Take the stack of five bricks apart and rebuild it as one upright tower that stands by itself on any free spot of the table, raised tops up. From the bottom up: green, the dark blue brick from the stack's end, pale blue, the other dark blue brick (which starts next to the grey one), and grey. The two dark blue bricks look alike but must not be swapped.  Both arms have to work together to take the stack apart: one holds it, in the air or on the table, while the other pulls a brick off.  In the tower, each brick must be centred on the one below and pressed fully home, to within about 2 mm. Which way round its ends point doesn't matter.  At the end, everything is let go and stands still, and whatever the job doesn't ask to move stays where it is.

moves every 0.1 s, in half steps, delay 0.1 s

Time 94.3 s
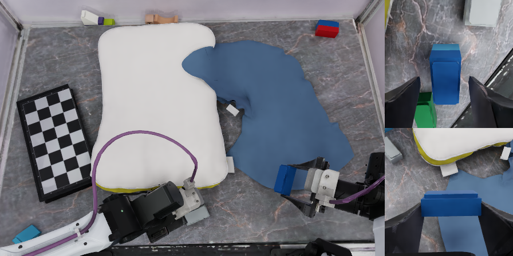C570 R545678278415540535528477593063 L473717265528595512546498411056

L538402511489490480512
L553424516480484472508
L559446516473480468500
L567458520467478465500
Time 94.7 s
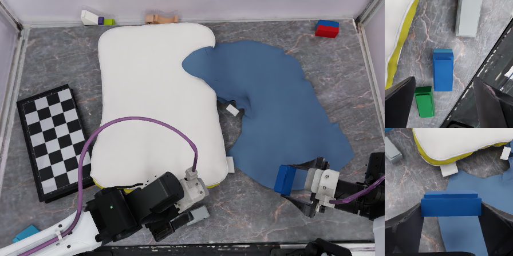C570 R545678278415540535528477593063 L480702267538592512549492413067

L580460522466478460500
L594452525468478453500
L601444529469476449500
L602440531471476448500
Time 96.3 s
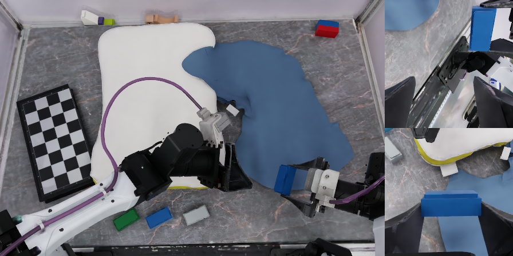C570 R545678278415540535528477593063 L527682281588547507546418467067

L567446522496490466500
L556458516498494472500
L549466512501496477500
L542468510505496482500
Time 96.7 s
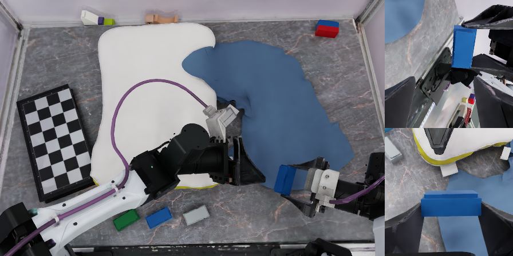C570 R545678278415540535528477593063 L534679283592538509539412474067

L539472510506498486500
L538478506508500488500
L534480507508500488500
L532484508507500490500
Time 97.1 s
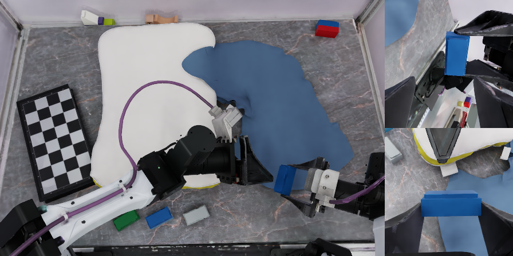C570 R545678278415540535528477593063 L538678283593536509537411475067

L531484507507500490500
L528482507507500490500
L522480507507500490500
L518480508507500490500
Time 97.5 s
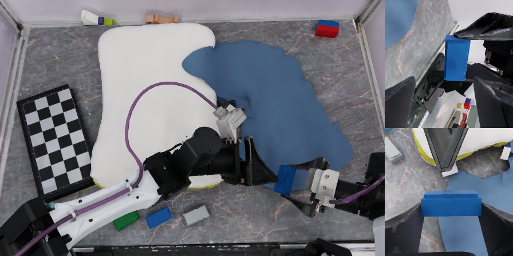C570 R545678278415540535528477593063 L541679283593536509537411475067

L517478509507500490500
L517478509507500490500
L515478508507500490500
L514480506507500490500
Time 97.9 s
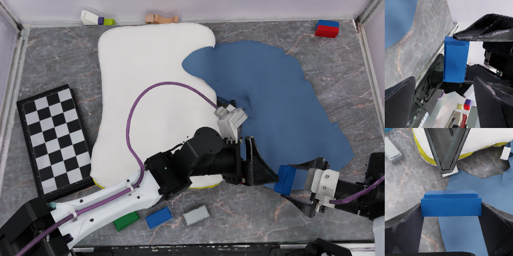C570 R545678278415540535528477593063 L541679283593535510537410475067

L508486503505500493500
L504492502
hold
hold
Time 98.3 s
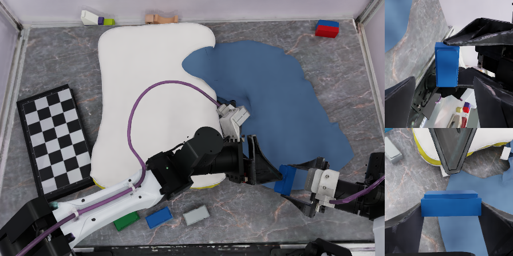C570 R545678278415540535528477593063 L543676284594531511533410472067

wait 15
L513508496
L523514492
L532516490
L524510491
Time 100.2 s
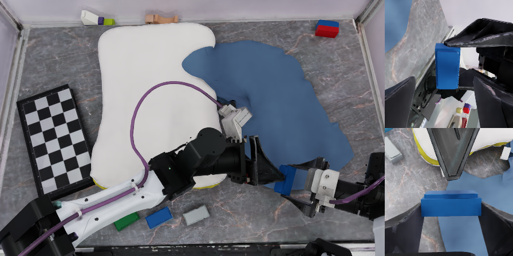C570 R545678278415540535528477593063 L545678283594532510534410473067

L521502497
L518492502503498494500
L522490504503498494500
L524494502503498494500
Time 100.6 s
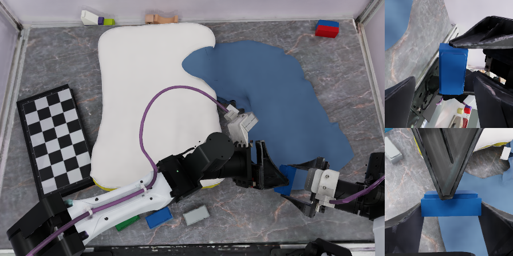C570 R545678278415540535528477593063 L547681281593534510535410474067

L524494500503500494500
L521496499503500494500
L515492502503500494500
L511488503505498493500
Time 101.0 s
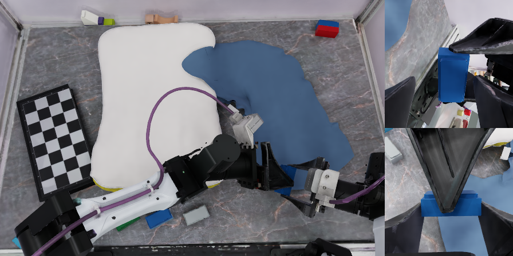C570 R545678278415540535528477593063 L550682281593535509536410474067

L507486505505498493500
L507484505505500493500
L506486503503500494500
L504486502503500494500
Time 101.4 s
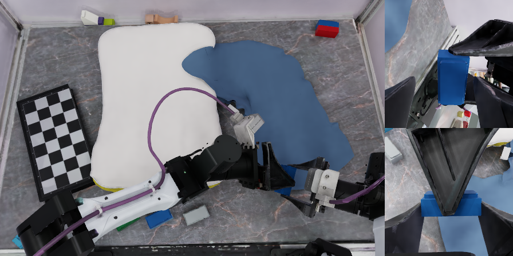C570 R545678278415540535528477593063 L551682281593534510536410474067

L504488502
L504490502
L503494500
hold
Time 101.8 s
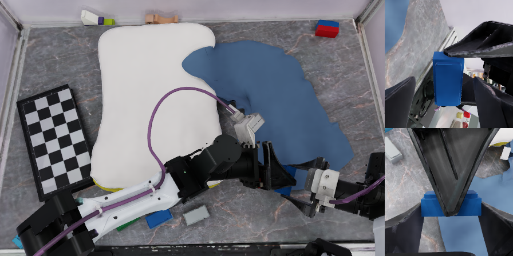C570 R545678278415540535528477593063 L551680281594532511534410473067

hold
hold
hold
L500502500500500500460
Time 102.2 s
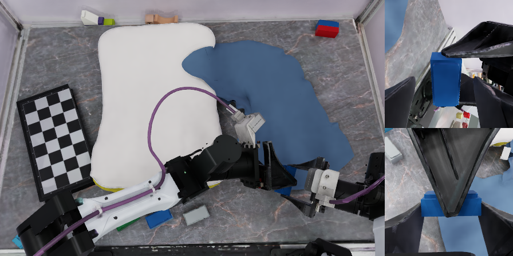C570 R545678278415540535528477593063 L551680281594532511533410472067

L500502500500500500460
L500502500500500500460
L500502500500500500469
L500502500500500500470
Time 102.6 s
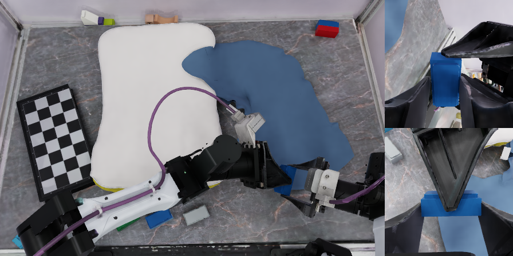C570 R545678278415540535528477593063 L551680281594531511533410472032

L500502500500500500470
hold
R500500500500500500515
R500500500500500500515
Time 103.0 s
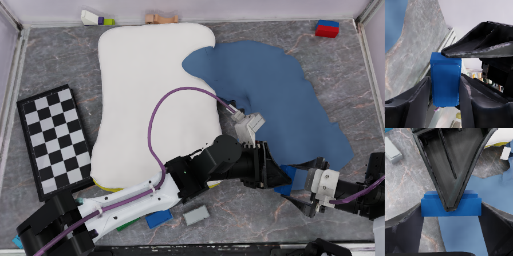C570 R545678278415540535528477593063 L551680281594531511533410472032

R500500500500500500514
hold
hold
hold
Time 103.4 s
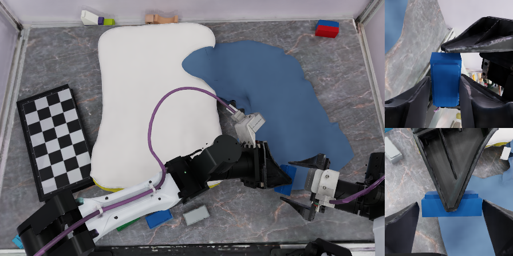C570 R545678278415540535528477593077 L552680282594531511533410472032

hold
L476492503
L454482510
L427482510501502504490
L405476506502506509490
L395484501508510514490
L393500490512516522490
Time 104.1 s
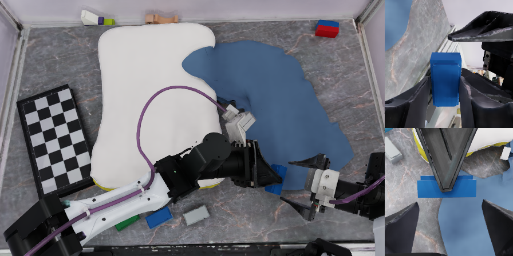C570 R545678278415540535528477593077 L544679282594533511534410473032

L395526477513520529490
L392546472513522534490
L391552467513524537490
L390550466511524536490
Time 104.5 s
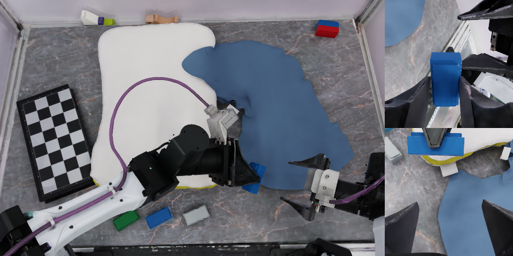C570 R545678278415540535528477593077 L532679282591541508541416464032

L386546471511524536490
L385546470511524536490
L385548467511524536490
L384550463510526537490
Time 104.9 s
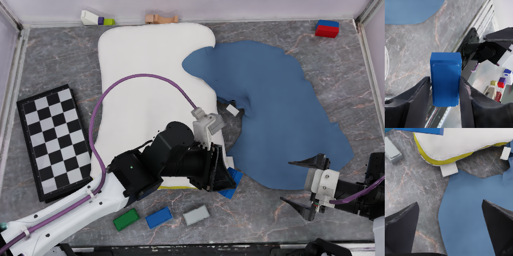C570 R545678278415540535528477593077 L518683280585553505549426455032

L383552461508526536490
L383550461508526536490
L383550461508524536490
L383548459508524536490
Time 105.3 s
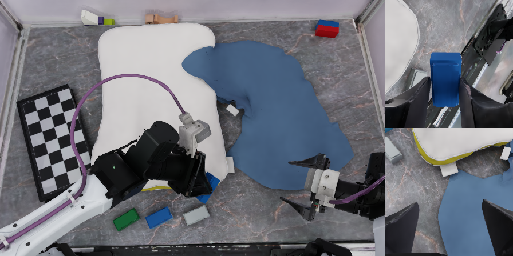C570 R545678278415540535528477593077 L505688278576565502555437445032

L384546460508524536490
L381548463508522536490
L381550466508522539490
L378550465508522539490
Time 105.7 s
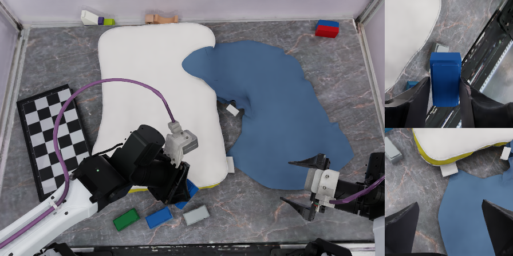C570 R545678278415540535528477593077 L491693275567574500557448436031

L380548464508522539490
L378548463508522539490
L377548461507520537490
L378546463506520538490
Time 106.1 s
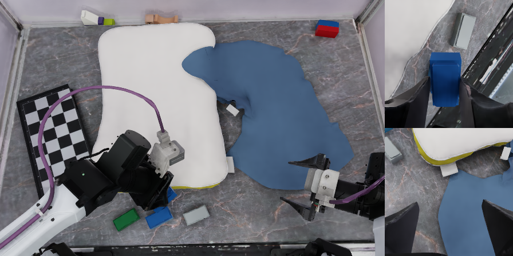C570 R545678278415540535528477593077 L477697274556583501558462428031

L378546463506520538490
L380544461506522538490
L386548459504520537490
L396548458503518535490
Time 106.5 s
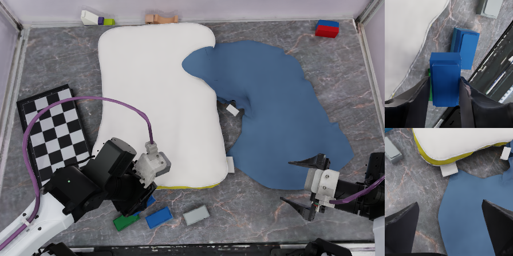C570 R545678278415540535528477593077 L463702272544590504557476421031

L415544461500516530490
L439546464496512522490
L457544469494508517490
L469544469492504512490
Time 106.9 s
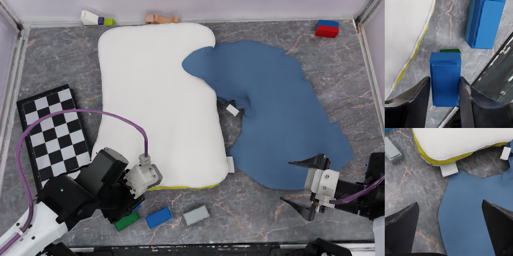C570 R545678278415540535528477593077 L454707269534594505554485417031

L478538476494502508490
L482532478494502505490
L485526478494502505490
L487524477494502505490
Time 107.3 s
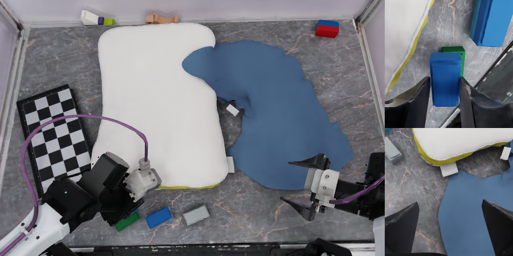C570 R545678278415540535528477593077 L453711269532595505554486417031

L488524475493502504490
L488524473491502505490
L488522473491500505490
L488518473491500505490
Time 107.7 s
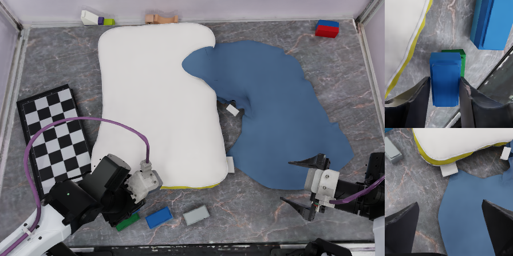C570 R545678278415540535528477593077 L453713269532594505553487416031

L487516471491498505490
L484516474490498507490
L483514472490498507490
L483514475490498507490
